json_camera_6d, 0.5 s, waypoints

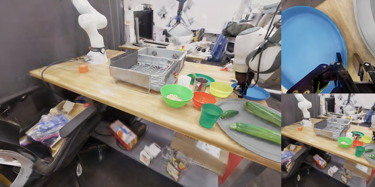R 567 6 685, 37 76 53, -79 56 -25, 25. Camera 390, 1 -84 -54
{"arm": {"position": [0.567, 0.006, 0.685], "rotation": [0.493, 0.322, -0.808, -0.786, 0.563, -0.255], "gripper": 0.025}}

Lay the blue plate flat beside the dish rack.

{"arm": {"position": [0.569, 0.004, 0.687], "rotation": [0.492, 0.324, -0.808, -0.784, 0.568, -0.250], "gripper": 0.023}}
